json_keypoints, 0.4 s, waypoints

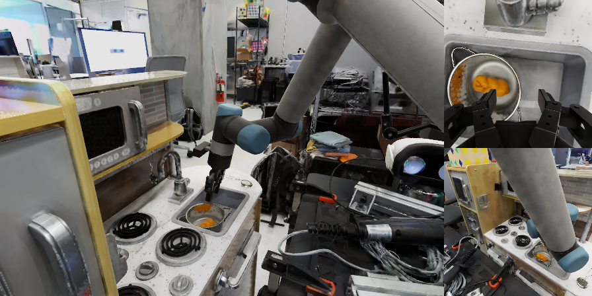R 637 -184 38, 16 10 -98, 14 -99 -8, 56. Camera 291 439 482, 42 -83 -37, -89 -45 0
{"arm": {"points": [617.4, -195.4, 155.5, 631.6, -146.1, 40.5, 642.1, -221.2, 34.7]}}

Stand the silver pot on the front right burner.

{"arm": {"points": [618.1, -194.7, 151.7, 631.6, -144.9, 36.9, 642.3, -219.8, 30.7]}}
